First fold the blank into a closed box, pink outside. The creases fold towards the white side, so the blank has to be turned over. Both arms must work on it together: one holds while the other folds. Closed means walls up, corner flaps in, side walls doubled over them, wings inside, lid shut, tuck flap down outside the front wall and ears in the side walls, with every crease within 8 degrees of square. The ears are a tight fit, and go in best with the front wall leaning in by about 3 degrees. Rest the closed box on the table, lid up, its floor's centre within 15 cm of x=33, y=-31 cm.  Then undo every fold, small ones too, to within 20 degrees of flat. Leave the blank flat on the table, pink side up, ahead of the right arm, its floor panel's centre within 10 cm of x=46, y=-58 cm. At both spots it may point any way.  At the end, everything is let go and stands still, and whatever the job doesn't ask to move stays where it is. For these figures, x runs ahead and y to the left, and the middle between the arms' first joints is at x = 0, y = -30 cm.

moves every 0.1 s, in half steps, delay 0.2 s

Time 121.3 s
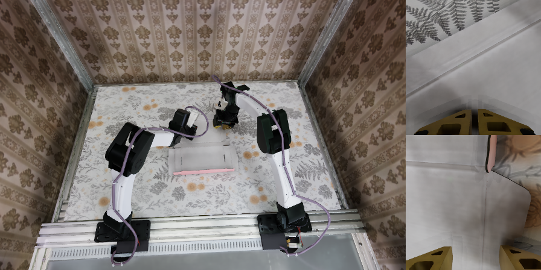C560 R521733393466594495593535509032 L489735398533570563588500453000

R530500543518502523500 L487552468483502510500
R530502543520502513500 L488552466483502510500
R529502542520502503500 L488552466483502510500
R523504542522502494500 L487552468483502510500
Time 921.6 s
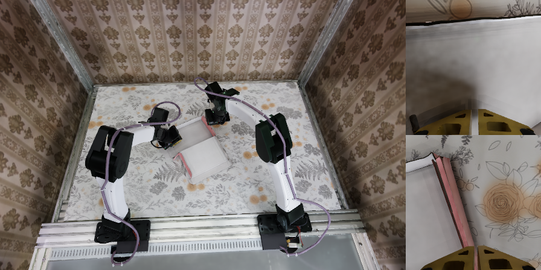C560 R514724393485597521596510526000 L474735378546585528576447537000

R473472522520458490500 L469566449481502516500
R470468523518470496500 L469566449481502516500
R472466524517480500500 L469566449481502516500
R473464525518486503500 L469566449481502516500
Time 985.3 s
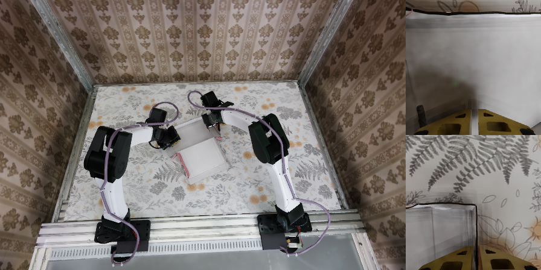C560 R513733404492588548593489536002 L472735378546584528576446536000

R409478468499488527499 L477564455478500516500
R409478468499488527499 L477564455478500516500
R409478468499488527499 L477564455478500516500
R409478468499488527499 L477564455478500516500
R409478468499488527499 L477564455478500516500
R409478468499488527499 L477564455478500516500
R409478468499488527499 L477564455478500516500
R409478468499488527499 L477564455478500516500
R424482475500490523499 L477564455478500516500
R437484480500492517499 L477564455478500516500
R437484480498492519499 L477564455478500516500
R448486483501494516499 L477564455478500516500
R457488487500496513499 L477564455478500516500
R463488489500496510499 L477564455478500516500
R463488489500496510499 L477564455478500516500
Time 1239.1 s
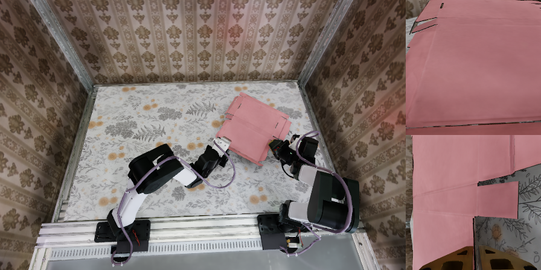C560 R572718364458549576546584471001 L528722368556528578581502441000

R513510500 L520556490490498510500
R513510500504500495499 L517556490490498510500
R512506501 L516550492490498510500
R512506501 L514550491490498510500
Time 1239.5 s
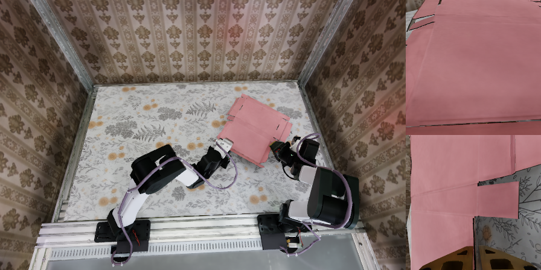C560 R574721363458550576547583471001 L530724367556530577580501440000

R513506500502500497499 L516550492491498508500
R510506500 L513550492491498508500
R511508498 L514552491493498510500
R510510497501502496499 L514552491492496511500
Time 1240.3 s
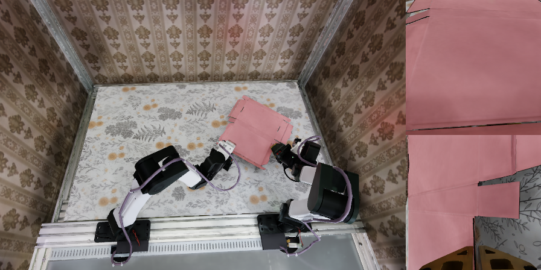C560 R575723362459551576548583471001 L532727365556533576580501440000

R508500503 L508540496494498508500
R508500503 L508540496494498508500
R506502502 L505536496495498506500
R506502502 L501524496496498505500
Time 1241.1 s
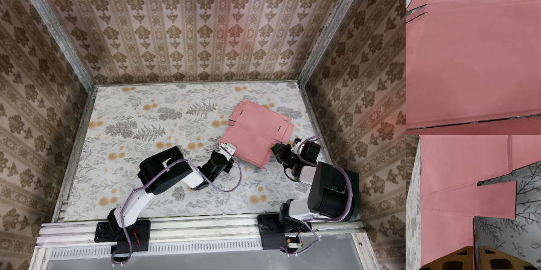C560 R576724363459550576549582471001 L533733365554537575581503441000

hold
hold
hold
hold
hold
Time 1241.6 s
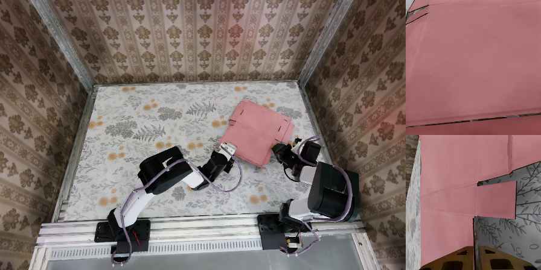C560 R576724363460551576549582471001 L533732365554537576581503441000

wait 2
R501502498 L501500498
R504504498498500499499 L504500495
R505508496498500496499 L505502494
R505510494 L505502494
R505514494495498496499 L505504494
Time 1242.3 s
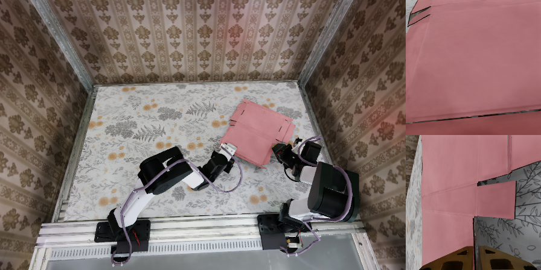C560 R577724363461551577550582471001 L534732364554537576581503441000

R506516492495498496499 L504504495
R504518491492498497499 L504506495
R503518490492498497499 L504506495
R502520491491498496499 L504506495
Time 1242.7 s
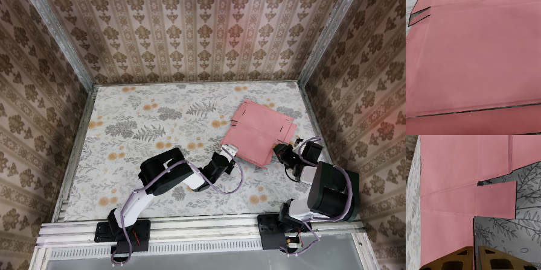C560 R578725363462552577552581471001 L534732363554537575581503441000

R503520490491498496499 L504506495
R503518490491500498499 L500506490
R502516491493500500499 L495504486
R502514491492500501499 L491504486
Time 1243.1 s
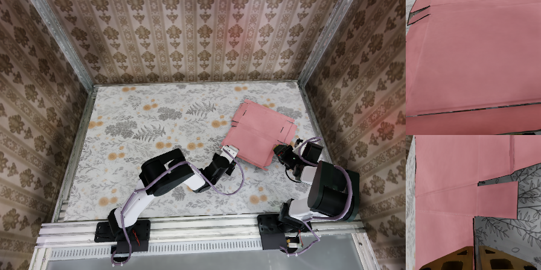C560 R579726362463553576554579471001 L535733362554537575581503441000

R502514491492498501499 L488504483
R502512491492498501499 L483504482
R502512491492498501499 L480504480
R499510492493498502499 L480498480
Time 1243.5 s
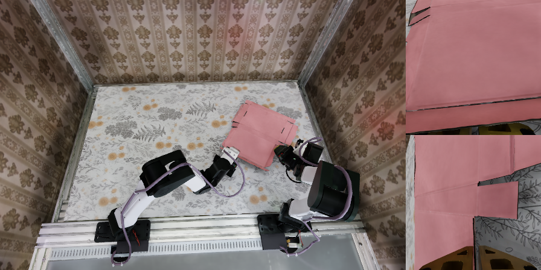C560 R580727361464554576555578470001 L535734360554538575580503441000

R499508494493498502499 L482492481
R499506494493498502499 L481492478
R499506494493498502499 L480494477
R499506494493498502499 L481494476
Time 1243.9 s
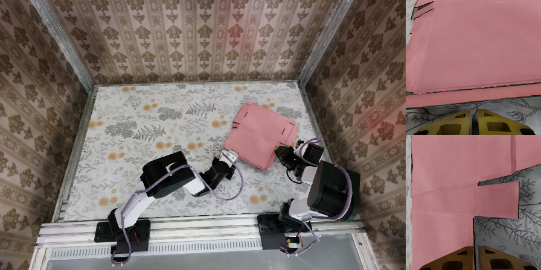C560 R581727361465555575556577469001 L534734357554537576581503441000

R501504496495498504499 L479494474
R502502497 L479494474
L479494474
R498502496495498504499 L478494476
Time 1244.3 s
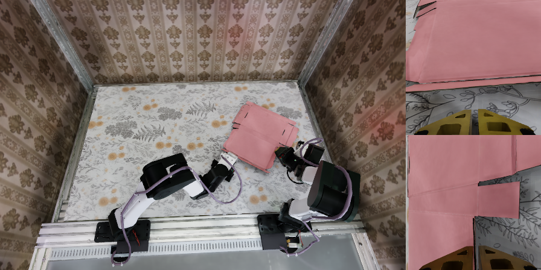C560 R582728360465556575556576469001 L533734355554536576581502441000

R497500498495498504499 L478492476
R498500496495498504499 L478492476
R500500497 L478492476
L482492481
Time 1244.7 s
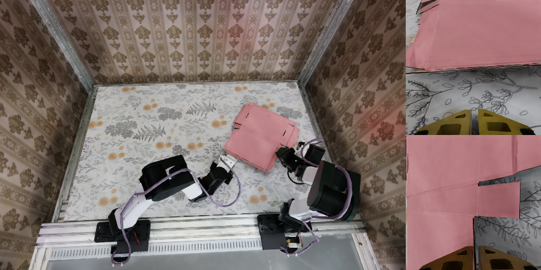C560 R582728360466557575557576468001 L532734352554536576581503441000

R497496500 L482492487
R496496502 L484492491
R496496502 L486492492
R498494503 L486492492
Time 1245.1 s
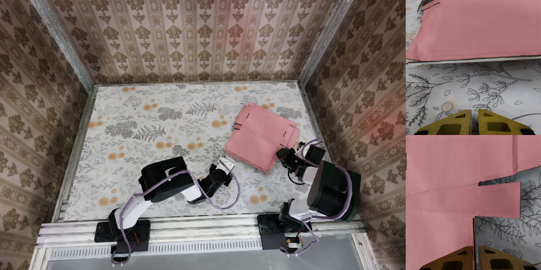C560 R583729359466558574556575467001 L531734351554536576581503441000

R498494503 L486492492
R496494502 L489492494
R496496502 L496492499
R497496500 L500492500
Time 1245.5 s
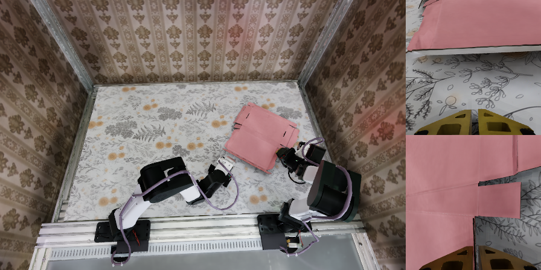C560 R583729359465559573556576466001 L530734349554537576581503441000

L502494501
L500496500
hold
hold
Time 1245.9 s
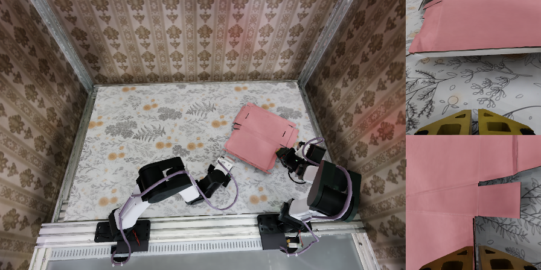C560 R582728359464558573555576466001 L530733349554537576581503441000

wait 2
L498472499
L497446498
L498420496
L498414496
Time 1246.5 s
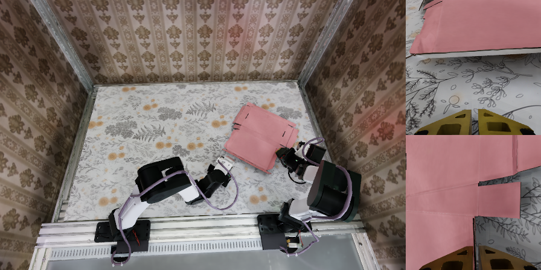C560 R582728359464558573555576466001 L529730349554537576581503441000

L501424506494504508500
L504434515488506516500
L511456528487508518500
L520470540488508513500
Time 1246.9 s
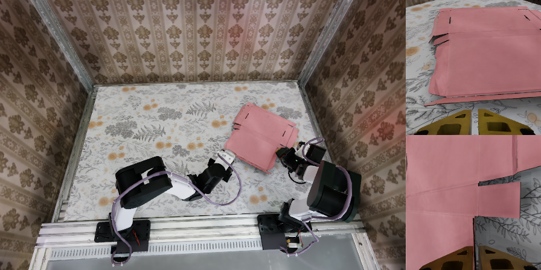C560 R582728359464558573556576467001 L529714349555536575580502440000

L515494546488508513500
L515506546486508515500
L521508546488510513500
L525510549490512513500
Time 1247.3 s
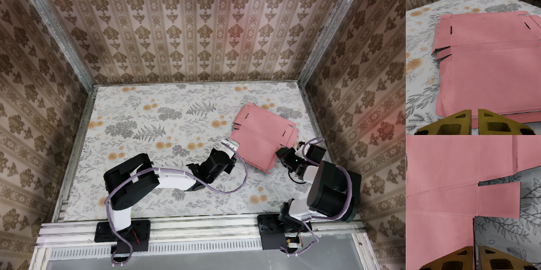C560 R582728359464558573556576467001 L531708355554542573580502440000

L527520551490512513500
L526536552489512514500
L527548551488512516500
L527548551488512516500
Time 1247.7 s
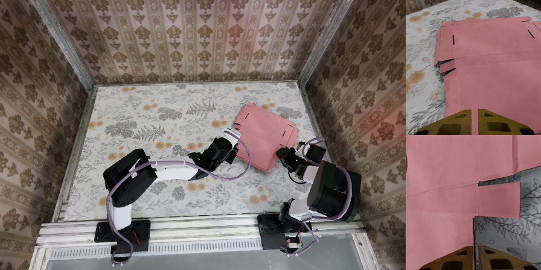C560 R582728359464558573556576467001 L533704363555545571579501438000

L530544550489512514500
L530542550488512513500
L530544550488512513500
L531548549488512513500
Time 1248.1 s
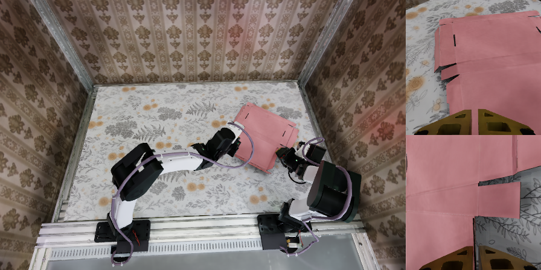C560 R582728359464558573556576467001 L537706370555550567577502436000

L529554547488512513500
L528556546488512513500
L528558546488510513500
L529556547488510513500
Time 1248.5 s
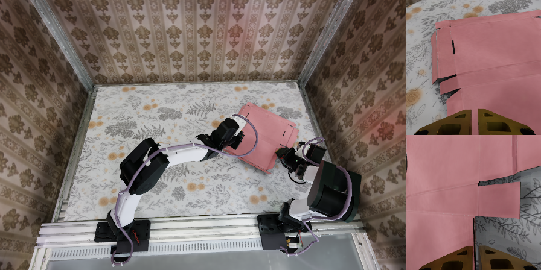C560 R582728359464558573556576467001 L541707377555554564575502434000

L529558547488510513500
L529560545488512513500
L524562541488510513500
L521564536488510513500
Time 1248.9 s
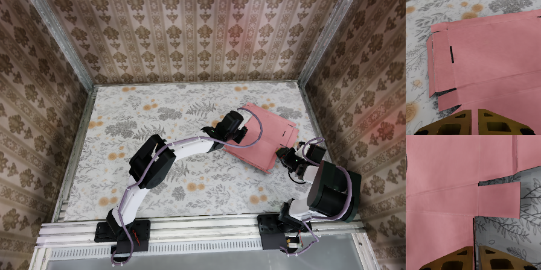C560 R582728359464558573556576467001 L545709384555557561573502432000

L519562532488510513500
L517562530489510512500
L517562530489508512500
L516564532489508512500
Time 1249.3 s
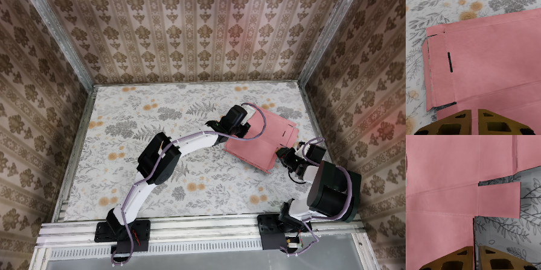C560 R582728359464558573556576467001 L548711388555560558572502430000

L513562530489508512500
L509562524490508510500
L506562522490508510500
L509562522490506510500
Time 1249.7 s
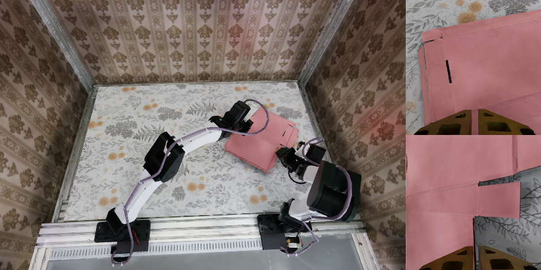C560 R582728359464558573556576467001 L551712393554563556571502429000

L510562523491506508500
L509562522490506507500
L502562517490506507500
L501562518491506508500
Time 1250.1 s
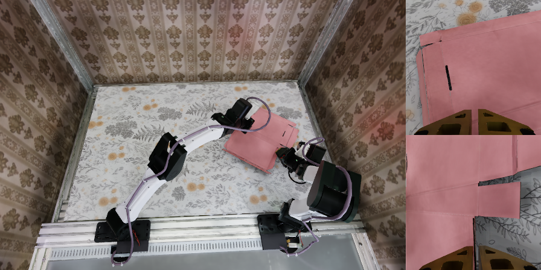C560 R582728359464558573556576467001 L553713395554564554570502428000

L501562518491506508500
L504560518491506508500
L502562517491506508500
L502564517491506508500
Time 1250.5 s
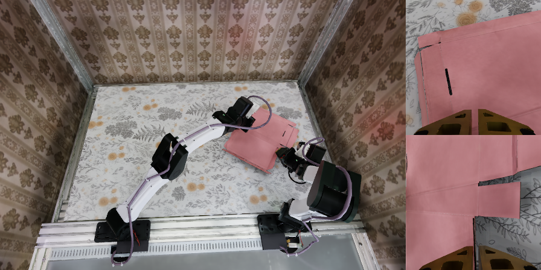C560 R582728359464558573556576467001 L554714397554565553569502428000

L499564514491506508500
L497564510491506508500
L495564506491506508500
L495560506492504507500
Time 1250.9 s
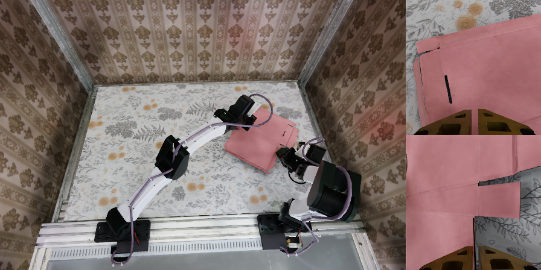C560 R582728359464558573556576467001 L555714398553566553569502428000

L497556508494504505500
L497556508494504505500
L495552506494504505500
L495540504495502504500
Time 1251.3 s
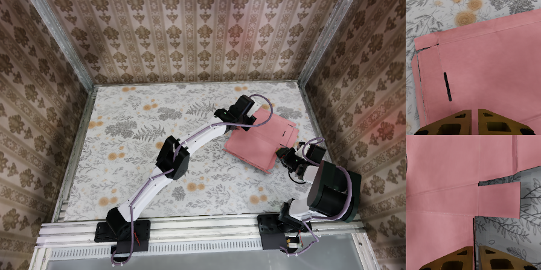C560 R582728359464558573556576467001 L555717399553567551568502427000

L499518502
L503498500
L506492499
L506494499
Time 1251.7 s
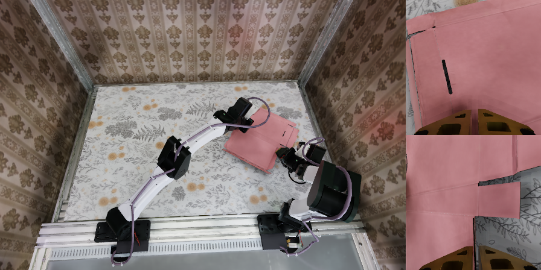C560 R582728359464558573556576467001 L554723399552570549568501426000

L504494501
L504494501
L503496500
hold
hold
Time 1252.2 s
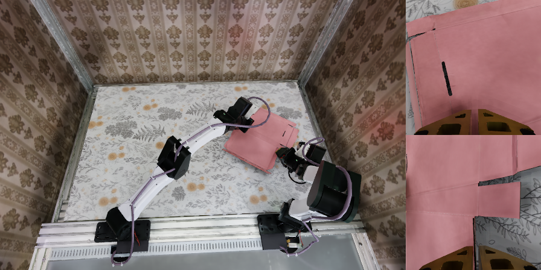C560 R582728359464558573556576467001 L554722399552570549568501426000

hold
L500516500
L500532500
L500548500
L499546502
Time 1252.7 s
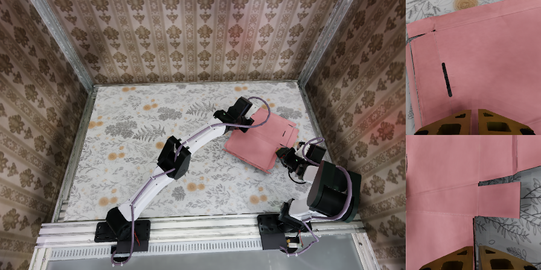C560 R582728359464558573556576467001 L554724399552570549568501426000

L502524504
L504512505
L504508505
L502510504
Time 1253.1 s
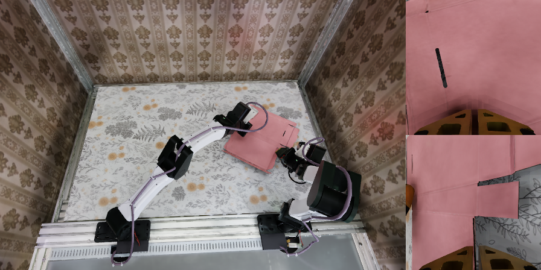C560 R582728359464558573556576467001 L554730399552571548568501426000

L502518501
L498524499
L500522500
L497526500
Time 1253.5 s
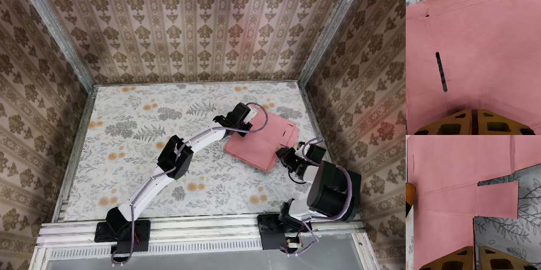C560 R582728359464558573556576467001 L554731399553569549568501426000

L497528500
L498534499
L497536498
L497538498
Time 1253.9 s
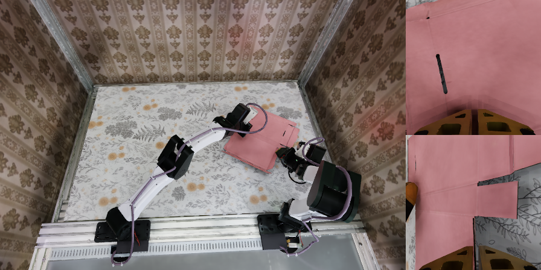C560 R582728359464558573556576467001 L555732400553569550568501426000

L495542496
L495538496
L495534496
L495532496
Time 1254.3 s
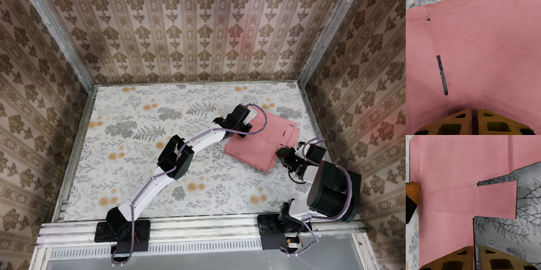C560 R582728359464558573556576467001 L555733400553568550568501426000

L495530496
L495530496
L494530495
L494530495
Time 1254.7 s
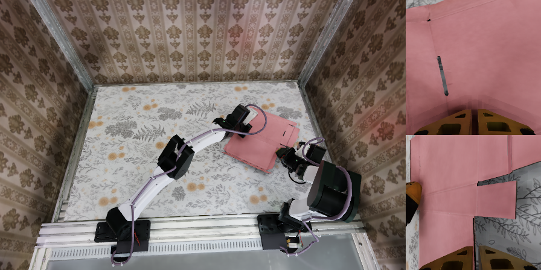C560 R582728359464558573556576467001 L555733400554568550568501426000

L494526495
L492524494495500506500
L492526494495500506500
L492524494495500506500
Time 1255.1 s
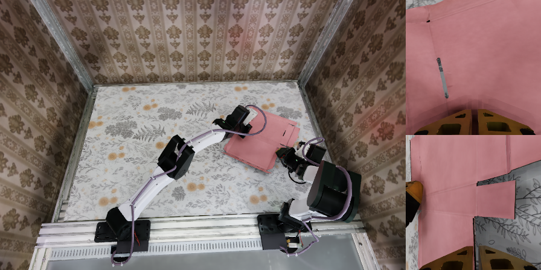C560 R582728359465558573556576467001 L555734400554567551568501426000

L492524494495500506500
L492524494495500506500
L492524494495500506500
L492522494495500506500
R500500500500500500514 L492522494495500506500
R500500500500500500510 L492522494495500506500
R500500500500500500506 L493522492495500506500
L493518492495500504500
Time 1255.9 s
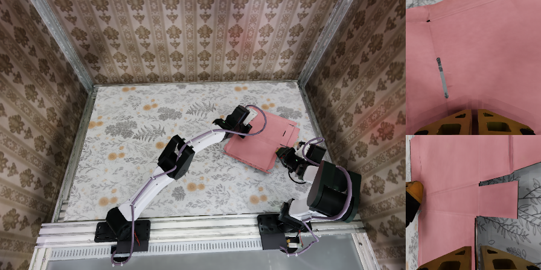C560 R582728359465558573556576467012 L555734400554567551568501426000

L492516494495500504500
L492516494495500504500
L493516492496500505500
L493516492496500505500
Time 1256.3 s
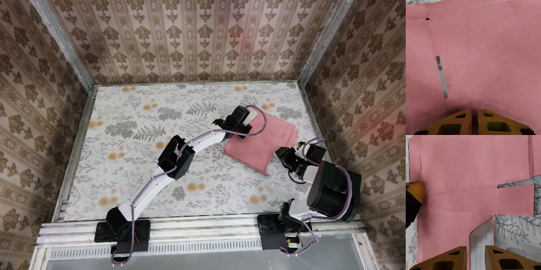C560 R582728359465558573556576467011 L555735400554567551568501426000

L492516494496500505500
R503494492 L492516494496500505500
R508486483 L494516495496500505500
R509480474 L492516494496500505500
R504482468 L494516495496500505500
R498488463495494504500 L494516495496500505500
R496490462494492505500 L494514495496500505500
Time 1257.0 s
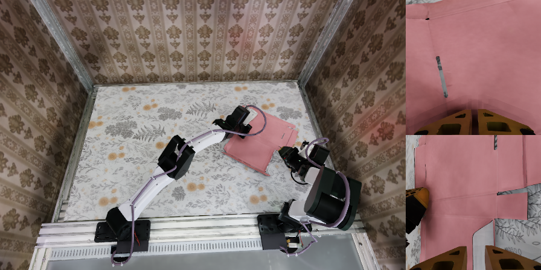C560 R585725358468556576556576467011 L555735400554567551568501426000

R495490464494492505500 L494514495
R495488464492492507500 L495514496
R491494473492492507500 L495514496
R486500479492492507500 L495514496
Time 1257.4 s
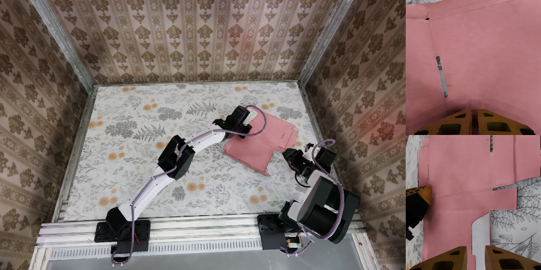C560 R588722354469557576557575467011 L555735400554567551568501426000

R481506486494492508500 L495514496
R484506488495494506500 L495512496
R486502492496494505500 L494514495
R488502493496494505500 L495514496
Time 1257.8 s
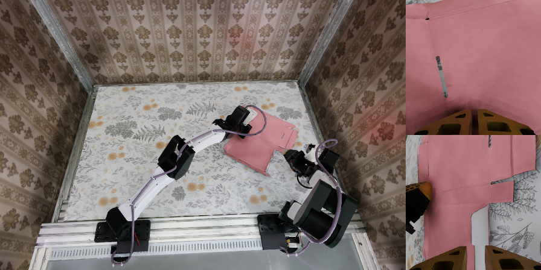C560 R588721352467558575557575467011 L555735400554567551568501426000

R489502494496496505500 L494514495
R494500498 L494514495
L495514496
L494514495
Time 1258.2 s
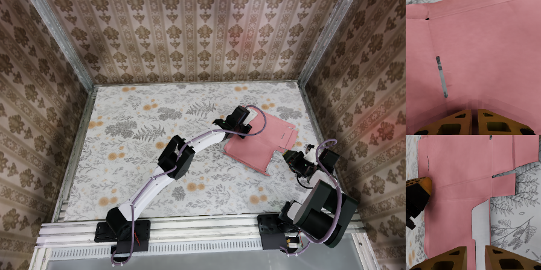C560 R586721351465558573556576467011 L555735400554567551568501426000

L494514495
R500494497490498490500 L495514496
R501486496477496480500 L495514496
R505480494469494471500 L495514496
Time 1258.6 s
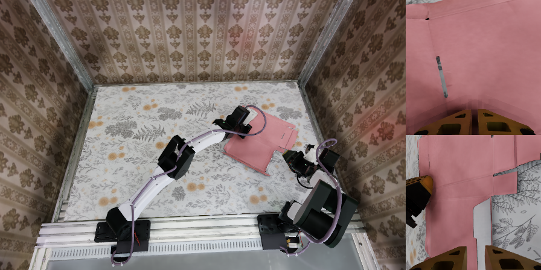C560 R586721351464558573556576467011 L555735400554567551568501426000

R507486488460494467500 L495512496
R505500476453498467500 L495514496
R504508468448500466500 L495514496
R503512467447500465500 L496514495
